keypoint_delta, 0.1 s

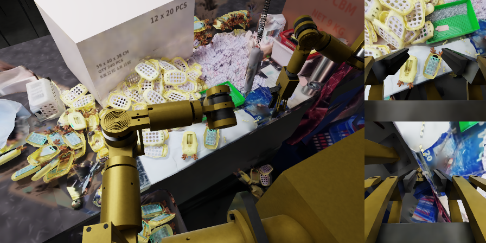R 410 857 673, -1 100 -1, -3 1 100, 40. L 86 804 593, -2 90 44, 98 -7 19, 74. Camera 927, 0 81 58, 100 0 0

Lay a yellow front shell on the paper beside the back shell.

R500500500500500495500500504 L467483507497473535512494520
